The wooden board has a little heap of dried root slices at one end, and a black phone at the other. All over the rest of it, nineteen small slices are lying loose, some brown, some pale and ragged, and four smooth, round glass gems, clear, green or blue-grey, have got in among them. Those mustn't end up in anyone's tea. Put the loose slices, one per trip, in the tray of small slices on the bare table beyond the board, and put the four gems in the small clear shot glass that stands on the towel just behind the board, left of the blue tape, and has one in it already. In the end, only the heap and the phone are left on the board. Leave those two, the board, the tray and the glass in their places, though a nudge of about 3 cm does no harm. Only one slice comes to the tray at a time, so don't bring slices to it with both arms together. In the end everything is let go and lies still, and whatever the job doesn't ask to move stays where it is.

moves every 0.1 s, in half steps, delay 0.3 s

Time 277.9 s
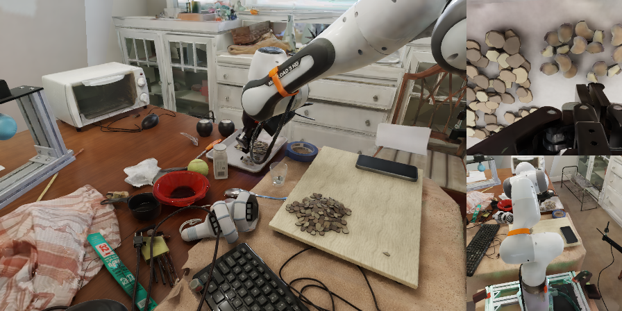C530 R511618456485597521440508420007e592508360

R492512497493500504493
R492508494493500504520
R493506496493500504520
R494506494493500504520
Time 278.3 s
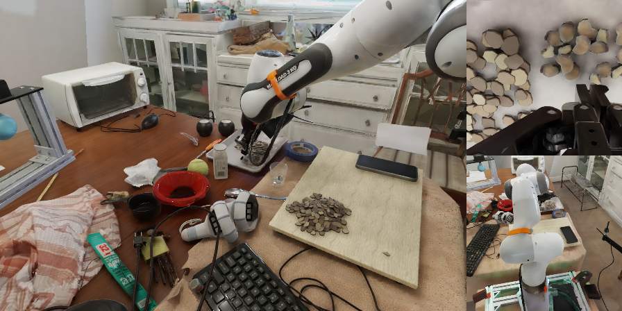C530 R510620457485597521440508420007e591510361

R496506496491500503511
R497506494491500503500
R499504499
hold
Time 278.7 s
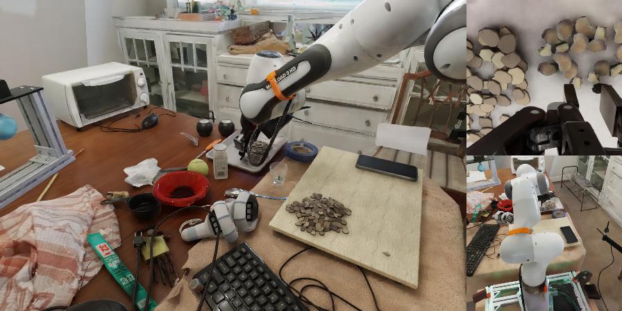C530 R510620457484597520440507421026e591511361

hold
hold
R506474486
R514448475500500497500
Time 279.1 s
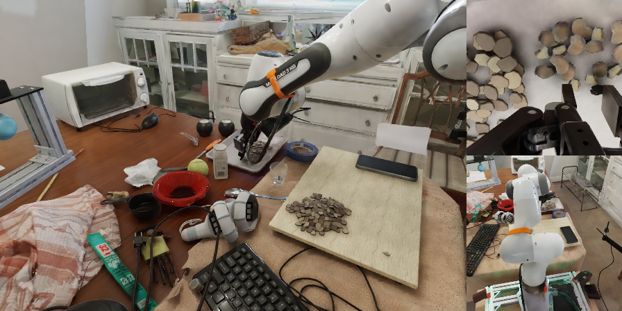C530 R509621457483597517439503421027e592512362

R525426462499500496500
R536410445497500494500
R553410429496500493500
R567418417496500490500
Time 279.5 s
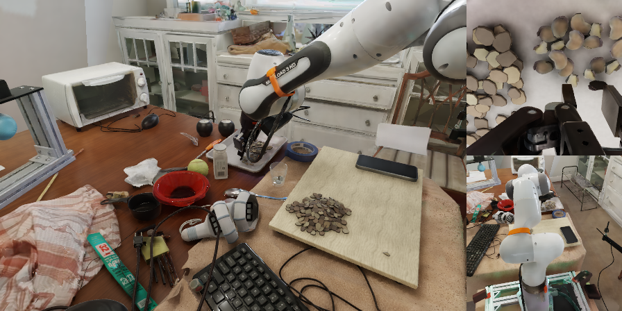C530 R509619456482597517440503420027e592510362

R580440405496500490500
R588456398496502490500
R590474392496502490500
R590482395500502492500
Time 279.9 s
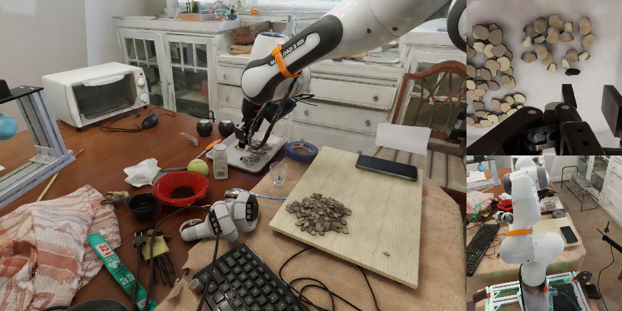C530 R510608450482597515440501420027e594500357

R588486398502502493500
R586488399503504494500
R586486399503504494500
R585484401501506496500
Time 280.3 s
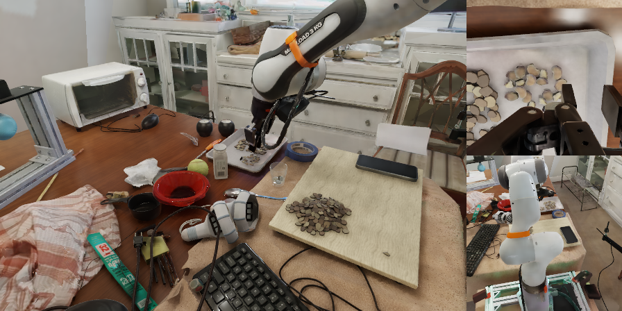C530 R518605437486598511441500419027e599489351

R582482401501506496500
R580482402503506497500
R580482402503506497500
R580482402503504497500
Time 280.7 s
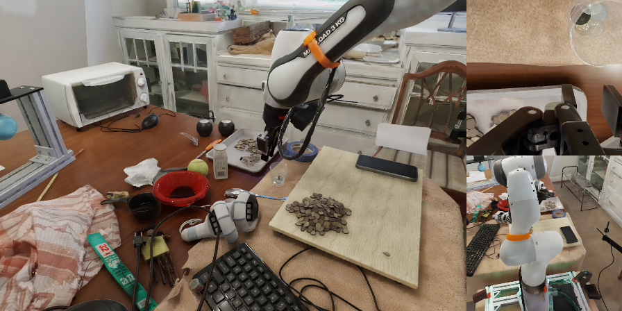C530 R527606425489599509442501419027e603480345

R580484402
R579484403503504500500
R578484402503506500500
R576484403501506499500
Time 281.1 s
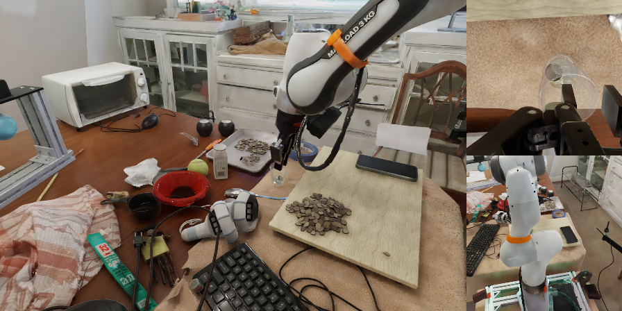C530 R535605412492599507442501419027e609473339

R575482402
R572482402501504501500
R572484402501504501500
R572484402
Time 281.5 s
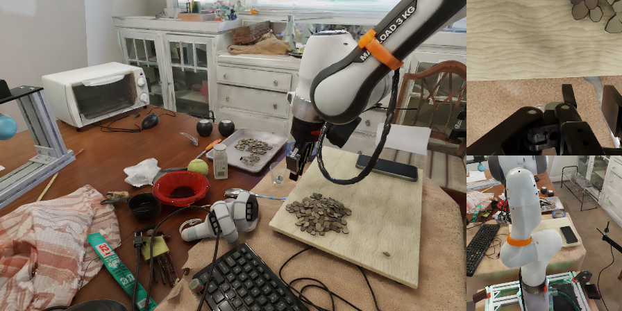C530 R543605400494600506442501419027e616468335

R570484403501506501500
R569486402500506503500
R568486400500504503500
R566486402499504504500
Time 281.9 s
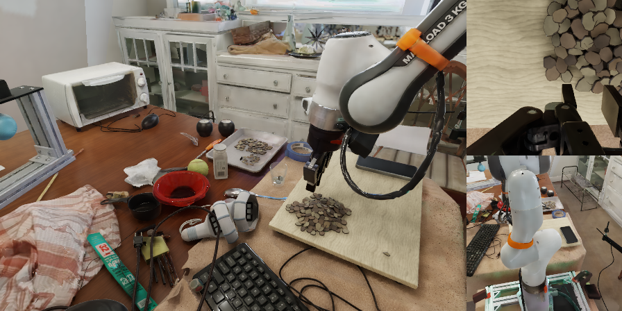C530 R552605388497600505442502419027e623463331

R565486400
R563486399499504504500
R562488398499504504500
R561488396499504504500
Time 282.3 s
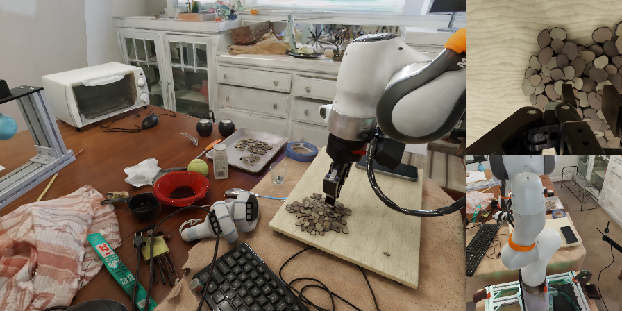C530 R560605376500600503441502419027e632460328

R562488395499504504500
R564490396
R558502405499504504500
R552512416499504504500
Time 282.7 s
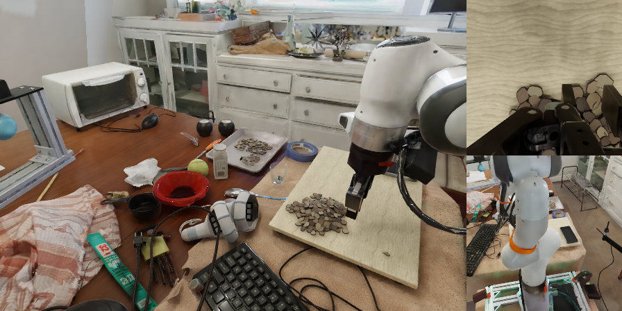C530 R568605364501600502441502419027e641457325

R542518431499504504500
R528526448500504506500
R517528461500504506500
R512528469501504507500
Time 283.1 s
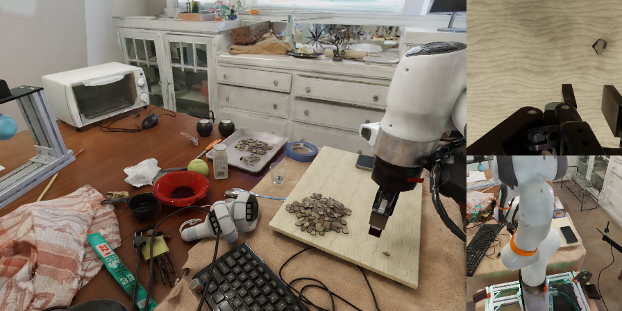C530 R575606352503600500441502419027e648456323

R509528475501504507500
R506528477501504504500
R505526479
R503526480
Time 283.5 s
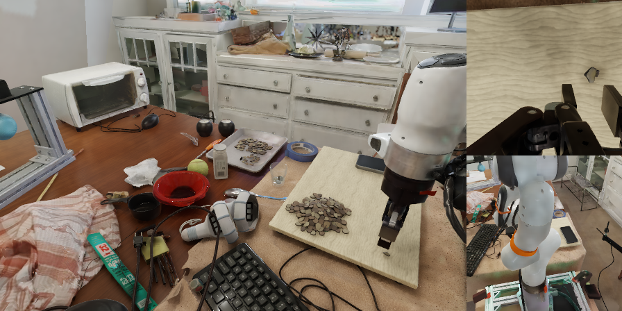C530 R578609349502600500441501419027e648456323

R503526480500504506500
R502522482500504506500
R503516483500504506500
R504510484500504506500
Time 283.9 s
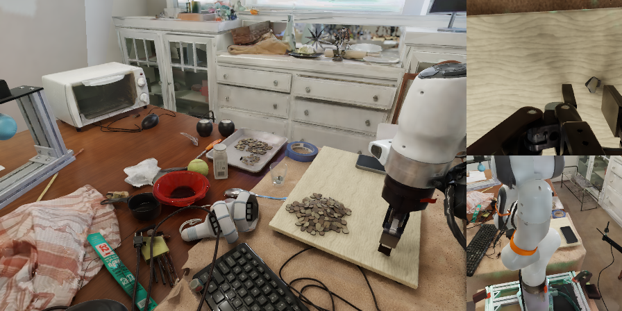C530 R578612348502600500442501419027e644457323

R503506486500504506500
R503504486500504506500
R503502486500504506500
R503502486
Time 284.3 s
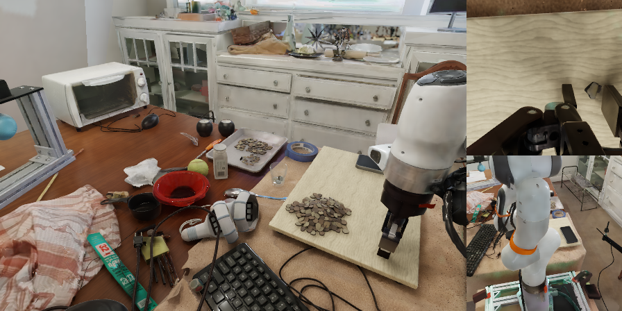C530 R578614347502600500441501419027e642457324

R503500489
R503500492
R503500492
R504500493
